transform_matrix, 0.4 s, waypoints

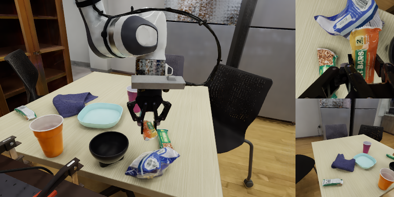R 423 -216 103, -21 -9 -97, -45 89 1, 37. Camera -2 -345 421, 86 28 -43, 33 -94 5
matrix: -0.869 -0.449 -0.209 0.423 -0.439 0.893 -0.095 -0.216 0.229 0.009 -0.973 0.103; gripper: 0.037

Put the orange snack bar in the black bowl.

matrix: -0.689 -0.682 -0.244 0.352 -0.645 0.731 -0.221 -0.133 0.329 0.005 -0.944 0.113; gripper: 0.000
